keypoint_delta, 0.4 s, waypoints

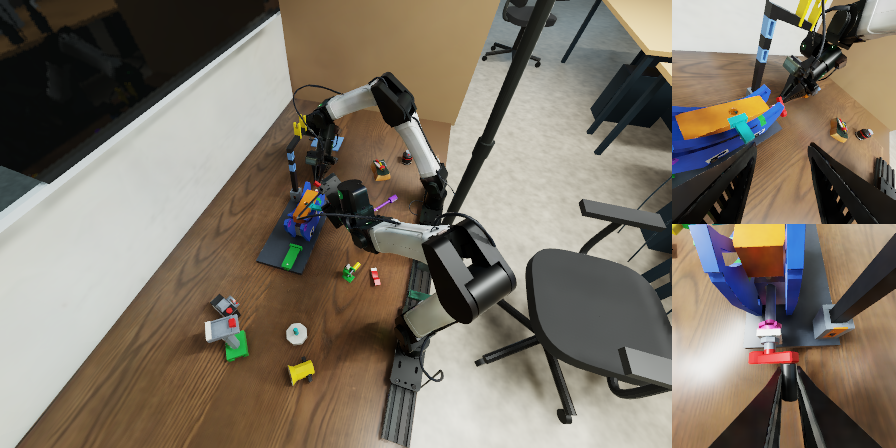R -63 720 768, -22 75 -63, -95 -1 32, 15. L 1 614 577, -30 42 86, 80 -38 46, 52. Camera 782, 0 79 62, 100 0 0

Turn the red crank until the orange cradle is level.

R504525498500504504509505501 L500500500504498502496502498
